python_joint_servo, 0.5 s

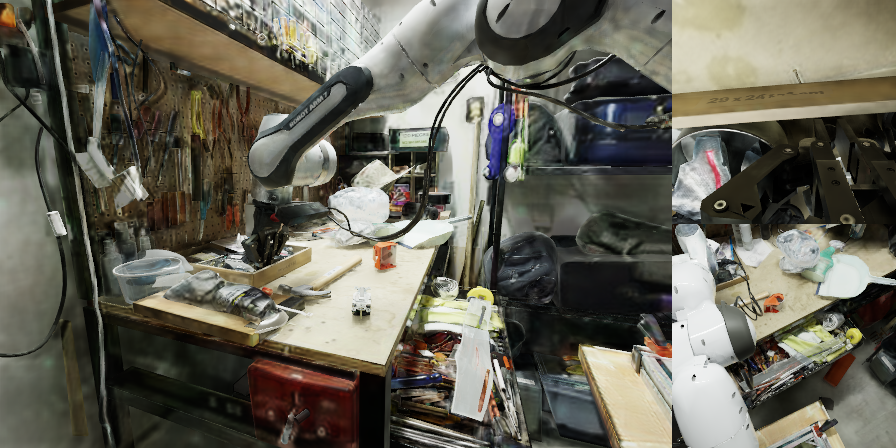R joints -4 46 -2 -77 2 137 -5, 791 -74 18, 20 -1 -98, 5 100 0, 14. Camera 297 484 252, 47 -87 -17, -88 -47 -1
arm.servo_j([-0.071, 0.811, -0.036, -1.340, 0.039, 2.391, -0.085])
arm.gripper.move(0.014)

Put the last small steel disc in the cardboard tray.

arm.servo_j([-0.070, 0.822, -0.035, -1.311, 0.039, 2.378, -0.063])
arm.gripper.move(0.000)
